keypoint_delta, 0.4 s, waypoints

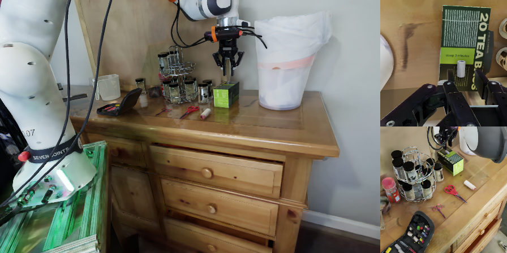R 152 205 918, 0 100 -1, -88 0 48, 31. Camera 335, -4 44 90, 100 10 0

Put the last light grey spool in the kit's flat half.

R501538504504499500495499502
